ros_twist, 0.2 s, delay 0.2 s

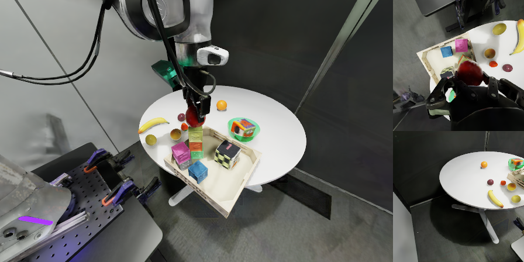R 483 -193 219, 0 0 -100, 36 93 0, 71. Camera 204 -440 468, 57 50 -65, 64 -76 -2

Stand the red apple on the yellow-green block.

twist: {linear: {x: -0.008, y: 0.001, z: -0.019}, angular: {x: 0.00, y: 0.00, z: 0.00}}
gripper: {position: 0.031}
